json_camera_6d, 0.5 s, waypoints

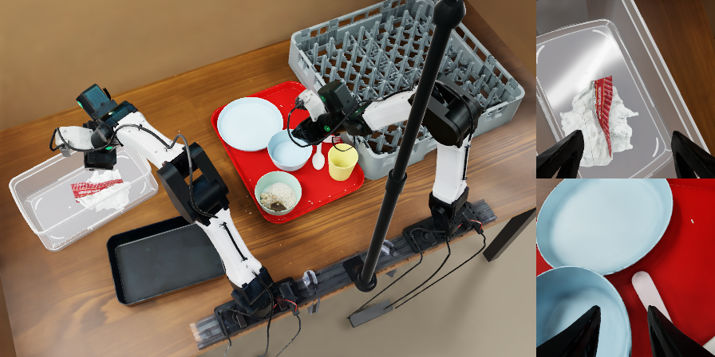R 86 -132 1496, -64 8 76, 60 -56 57, 33. L -430 -55 1325, -59 32 74, -14 -94 30, 66. Camera 1282, 0 -51 -86
{"right": {"position": [0.086, -0.132, 1.496], "rotation": [-0.470, -0.826, -0.311, 0.604, -0.558, 0.569], "gripper": 0.033}, "left": {"position": [-0.430, -0.055, 1.325], "rotation": [-0.796, -0.070, -0.601, -0.141, -0.944, 0.297], "gripper": 0.066}}

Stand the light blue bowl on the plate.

{"right": {"position": [0.090, -0.116, 1.513], "rotation": [-0.466, -0.839, -0.282, 0.619, -0.537, 0.573], "gripper": 0.032}, "left": {"position": [-0.262, -0.041, 1.315], "rotation": [-0.691, -0.555, -0.464, 0.436, -0.831, 0.345], "gripper": 0.066}}
